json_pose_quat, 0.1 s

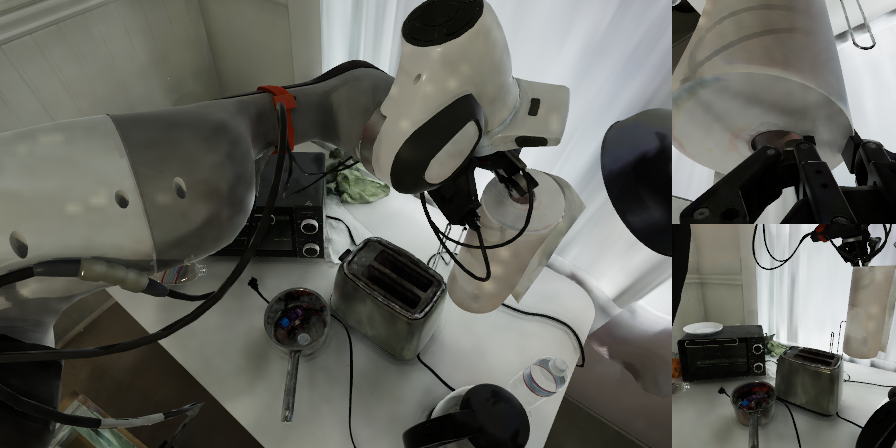R 677 -348 483, 47 -34 -82, 61 79 2, 25. Camera 178 -328 913, 53 31 -79, 51 -86 0
{"arm": {"position": [0.677, -0.348, 0.483], "rotation": [0.290, 0.311, 0.900, -0.091], "gripper": 0.025}}

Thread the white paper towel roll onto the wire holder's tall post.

{"arm": {"position": [0.680, -0.319, 0.515], "rotation": [0.306, 0.184, 0.931, -0.074], "gripper": 0.000}}
